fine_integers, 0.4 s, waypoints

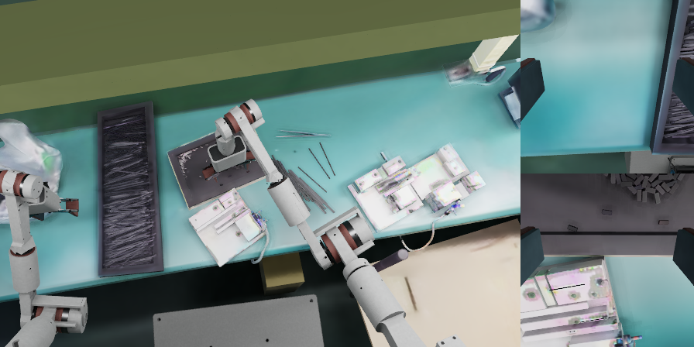R 545 -41 59, 1 0 -100, 30 -96 0, 78. L 469 400 99, 1 -1 -100, 1 -100 1, 78. Camera 136 -65 1342, 30 -4 -95, -11 -99 1
54531,-4067,5877,31055,4703,116,7820,46909,39970,9905,31290,147,87,7780

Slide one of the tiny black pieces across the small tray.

55884,-5664,5171,31112,4611,164,2812,47007,40261,10004,31290,163,87,7780
